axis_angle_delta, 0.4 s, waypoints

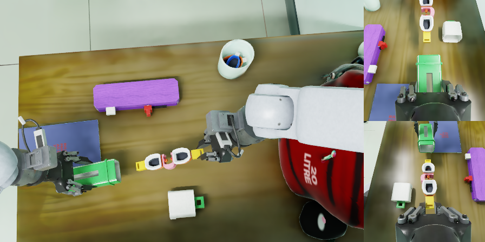R 358 -18 144, -2 43 -90, 100 5 1, 20. L 339 241 84, 3 -51 -86, -100 -7 1, 56. Camera 121 43 1229, 28 -2 -96, -9 -100 0

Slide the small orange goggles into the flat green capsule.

right position: -0.3 1.1 -0.7; rotation: 0.97 0.24 0.03 4.4; gripper: 0.0
left position: 0.1 -1.1 0.4; rotation: -0.60 -0.55 -0.59 0.5; gripper: 1.5
